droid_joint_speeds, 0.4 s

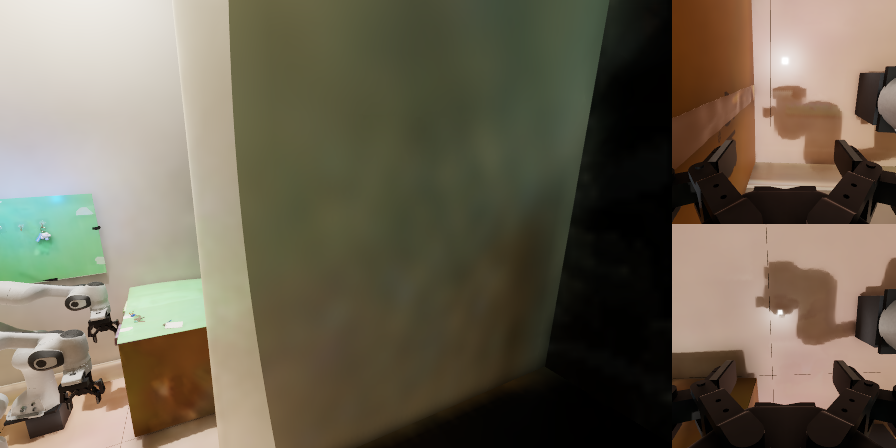R joints -1 -41 0 -154 -1 112 45, 324 -259 432, -2 -1 -100, -100 2 2, 85. L joints 1 -46 0 -156 -1 111 44, 308 252 437, 1 -2 -100, -100 -3 -1, 85. Camera 803 -1714 1476, 41 88 -24, 91 -42 0

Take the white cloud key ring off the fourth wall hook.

[0.00, 0.00, 0.00, 0.00, 0.00, 0.00, 0.00, 0.00, 0.02, -0.04, -0.20, 0.43, 0.21, -0.57, -0.06, 0.00]
